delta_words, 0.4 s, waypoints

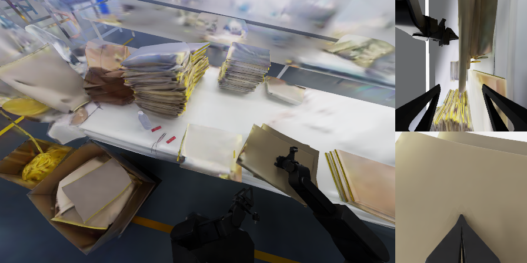R 574 668 213, 17 80 58, 95 2 -31, 0. L 339 688 37, 61 0 79, 0 100 -1, 75. Base. Camera 810, 7 86 51, 100 -9 0

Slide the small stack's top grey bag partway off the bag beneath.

R left 30 down 3 near 9 ccw 1 L right 0 open 1 B500500500
